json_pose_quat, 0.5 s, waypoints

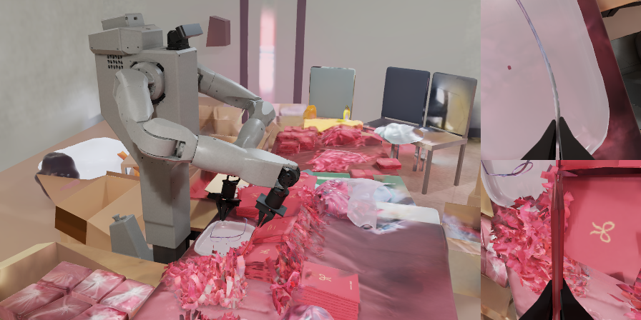R 559 -349 192, -43 -3 -90, 90 2 -43, 5. L 334 -141 73, -11 -34 -94, -95 31 0, 3. Camera 952 -1661 925, -31 89 -34, 94 34 0
{"right": {"position": [0.559, -0.349, 0.192], "rotation": [0.148, -0.679, -0.700, 0.166], "gripper": 0.005}, "left": {"position": [0.334, -0.141, 0.073], "rotation": [0.146, 0.578, -0.796, 0.106], "gripper": 0.003}}

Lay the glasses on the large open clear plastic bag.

{"right": {"position": [0.565, -0.346, 0.196], "rotation": [0.143, -0.678, -0.704, 0.160], "gripper": 0.000}, "left": {"position": [0.333, -0.144, 0.071], "rotation": [0.147, 0.578, -0.795, 0.105], "gripper": 0.000}}
